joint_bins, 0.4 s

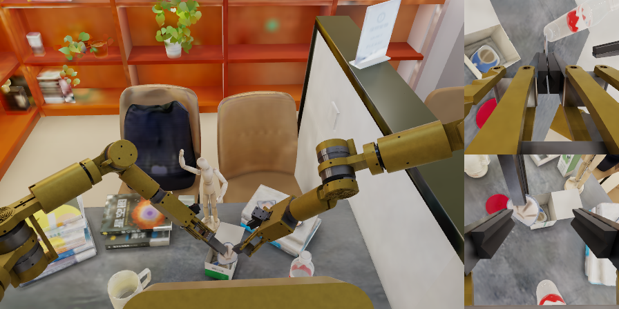R joints -134 -84 138 -100 111 30 36, 468 -53 223, 34 44 -83, 86 -51 8, 71. L joints 10 78 -12 -44 -116 70 5, 466 10 181, -22 -68 -70, -62 -46 64, 2. Camera -111 15 1014, 76 -4 -65, -5 -100 1

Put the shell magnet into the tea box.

128 128 128 128 128 128 128 199 93 152 194 64 191 115 69 0
